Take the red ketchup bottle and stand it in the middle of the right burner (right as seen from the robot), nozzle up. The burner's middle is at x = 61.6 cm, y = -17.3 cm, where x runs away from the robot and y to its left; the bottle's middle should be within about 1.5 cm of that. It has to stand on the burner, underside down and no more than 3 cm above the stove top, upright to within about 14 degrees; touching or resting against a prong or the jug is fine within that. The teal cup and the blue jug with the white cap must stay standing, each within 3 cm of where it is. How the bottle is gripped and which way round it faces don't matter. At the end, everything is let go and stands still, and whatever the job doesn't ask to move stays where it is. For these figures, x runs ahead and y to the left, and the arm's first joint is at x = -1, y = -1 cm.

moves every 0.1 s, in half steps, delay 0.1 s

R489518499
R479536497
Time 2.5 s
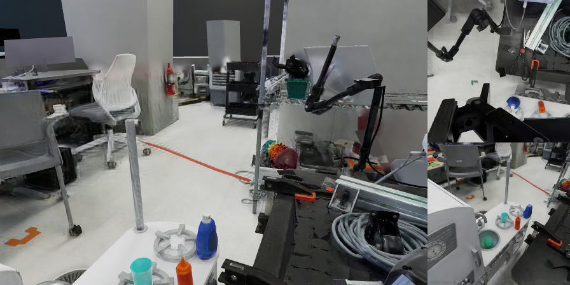C520 R545479378529595513482519404088e625401304

R452578493498502504500
R429616490497506505500
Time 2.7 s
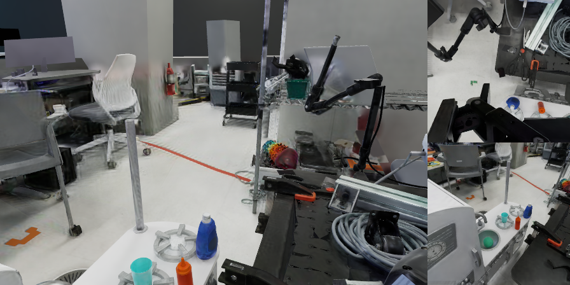C520 R542484378528595513482519403088e622400305

R412646485495508506500
R404662483492510507500
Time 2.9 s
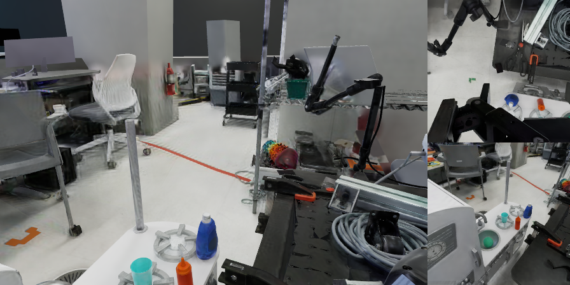C520 R538491377527595512481518404088e618399307

R400668483492512507500
R399670485491514509500
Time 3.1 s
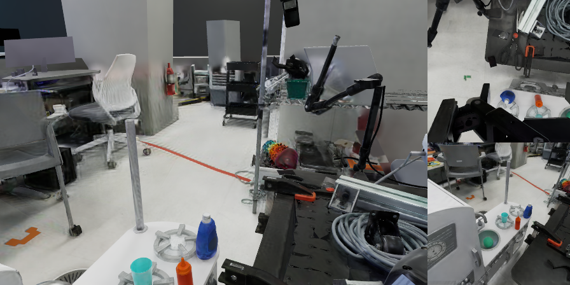C520 R531504376525596510479516404088e611397312

R399668485491514509500
R400668486491514509500
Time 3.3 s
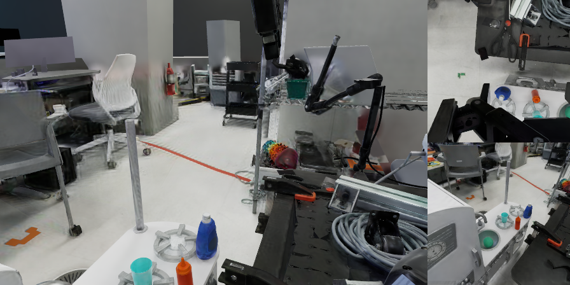C520 R522519374523597507475513404088e599396318

R400668486491514509500
R400668487491514509500
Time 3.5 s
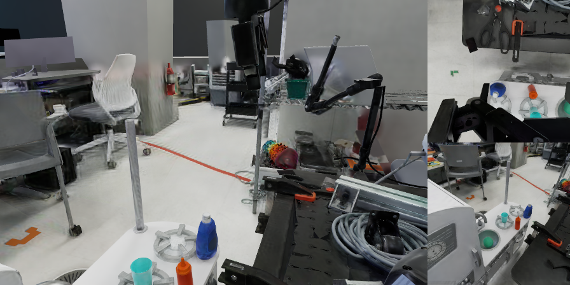C520 R516532372520598504472510404088e588398323

R398670491491514509500
R397672493493514510500
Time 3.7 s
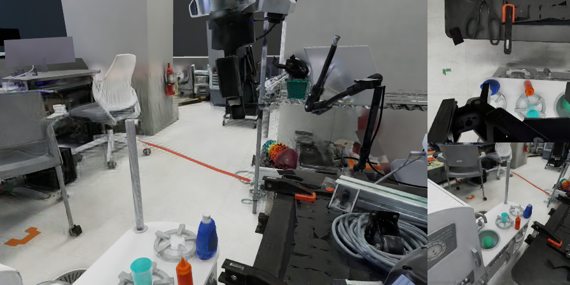C520 R512541371518598502470508405088e580400327

R396674495494514508500
R399678494494514508500
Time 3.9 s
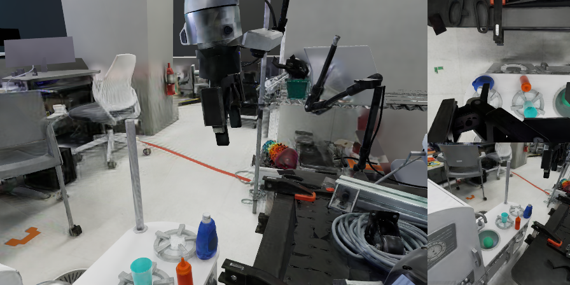C520 R504556370516599500467505406088e566406333

R401680495492512507500
R402684495494512508500
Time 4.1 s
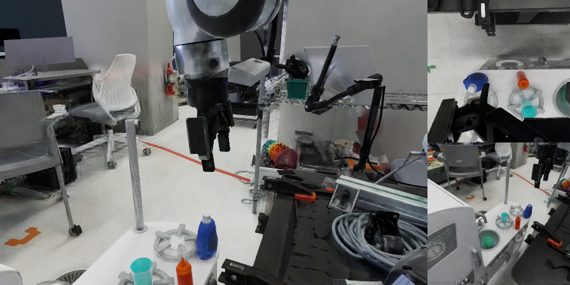C520 R498568369514599498465503406088e556414337

R408686498496510505500
R413690501496508505500
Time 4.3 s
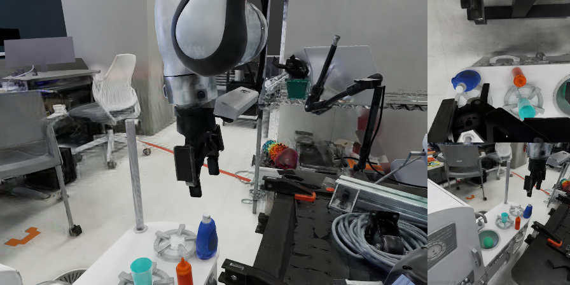C520 R495578368513599496464501407088e549420340

R426676502498506504500
R437662503499506502500
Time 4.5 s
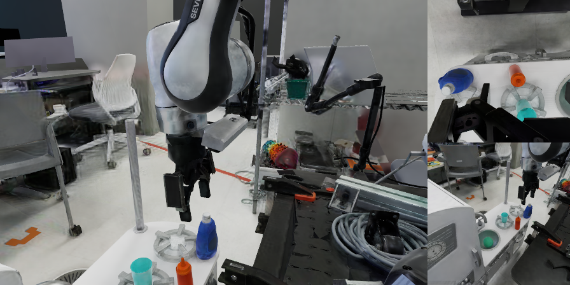C520 R490591368513599495463500407088e541430344

R453626506
R462592506
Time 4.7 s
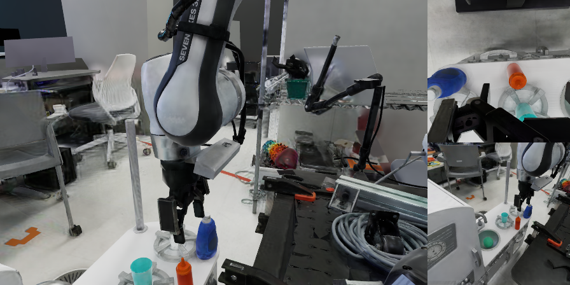C520 R488602368513599495463500407088e536439346

R470552508
R475524506
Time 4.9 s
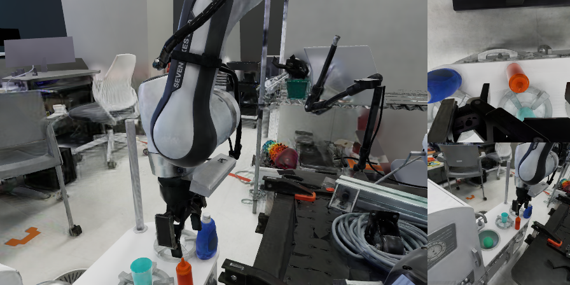C520 R487607368513599495462500407088e533444347

R480508504
R483500503
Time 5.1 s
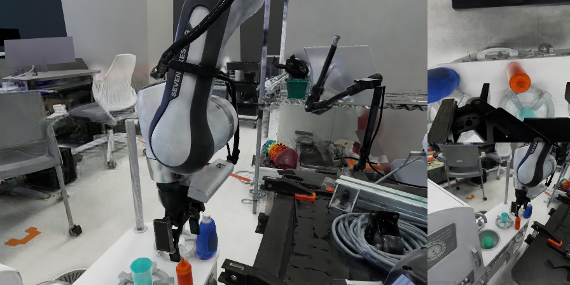C520 R486608368513599495462500407088e533446347

R487500500
R491502500
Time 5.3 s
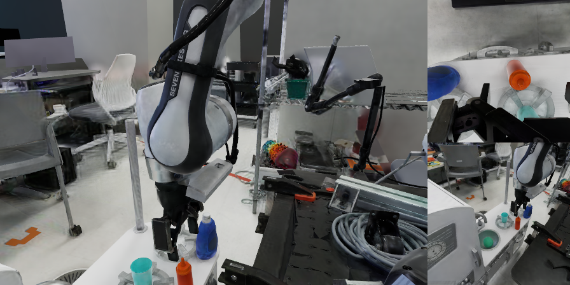C520 R485608368512599495462500408088e533446347

R496504500
R499504502
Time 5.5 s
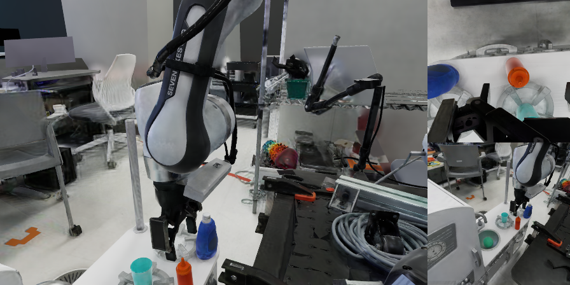C520 R484608368512599495461500408088e532446347

R501504503
hold
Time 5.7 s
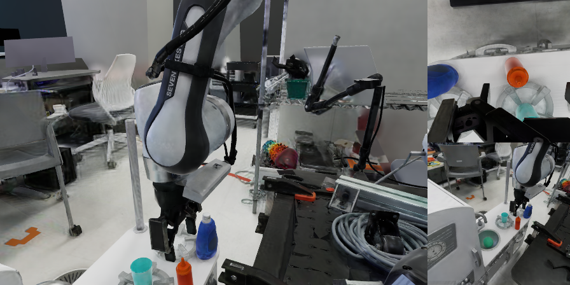C520 R484608368512599495461500408088e532446347

hold
hold
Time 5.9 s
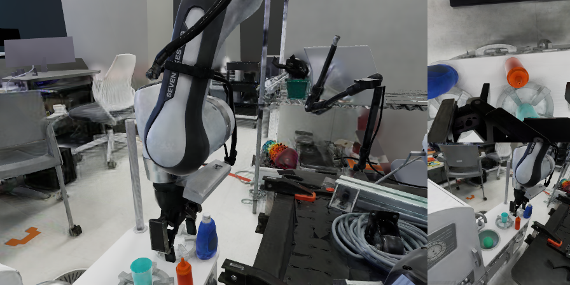C520 R484609368512599495461500408088e532446347

hold
hold
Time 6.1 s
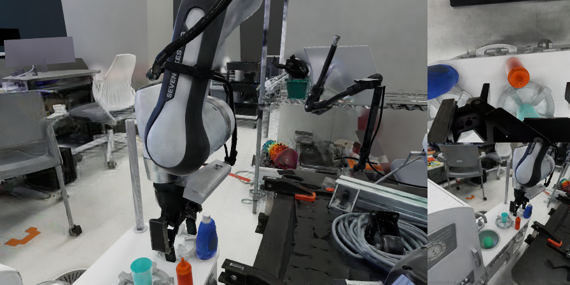C520 R484609368512599495461500408088e532447347

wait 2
R500514500
R500530500
R500562500
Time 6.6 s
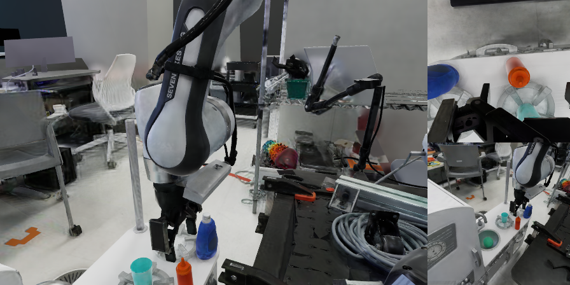C520 R484609368512599495461500408088e532447347

R497590501
R497600501
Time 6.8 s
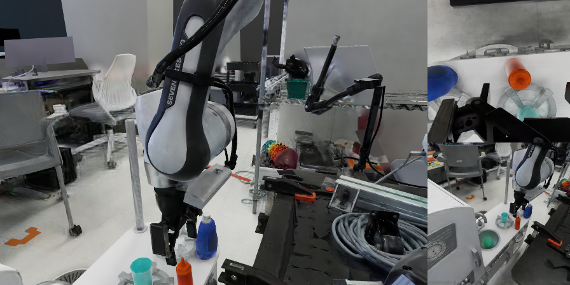C520 R485614368512599495461500408088e531451347

R496600503
R494580504
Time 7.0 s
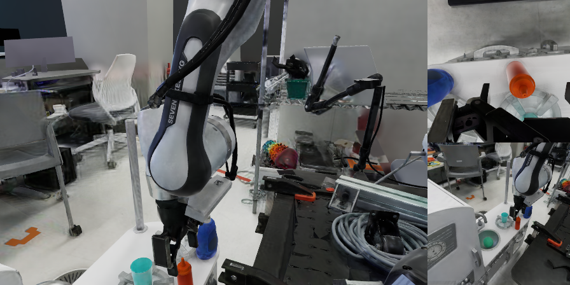C520 R485623368512599495461500408088e529458348

R491560505
R489534504
